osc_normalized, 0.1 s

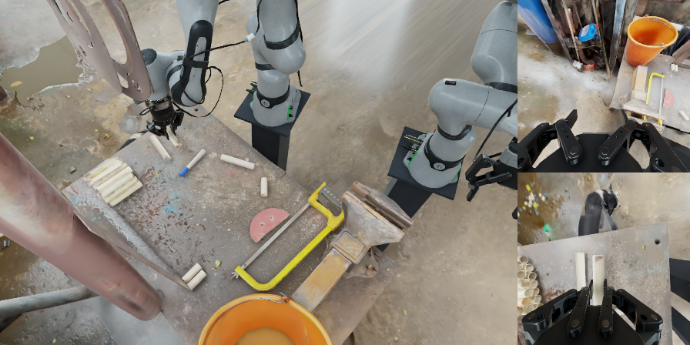R 288 -576 59, -1 -1 -100, -88 48 0, 23. L 348 358 396, 47 0 -88, -2 -100 -1, 90. Camera 876 62 1100, -47 -23 -85, -44 90 0

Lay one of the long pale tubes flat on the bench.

[0.001, 0.000, 0.002, 0.000, 0.000, 0.000, 1.00, 0.000, 0.000, 0.000, 0.000, 0.000, 0.000, -1.00]
